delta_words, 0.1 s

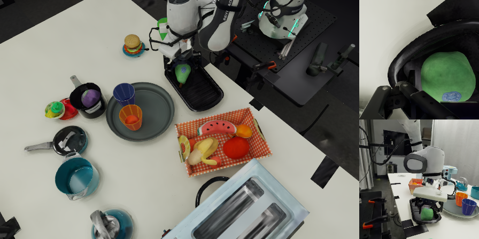R 13 785 616, 3 100 0, 100 -3 9, 80. Camera 811, 0 89 46, 100 0 0

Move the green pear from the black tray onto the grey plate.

R right 0 tipaway 0 close 41
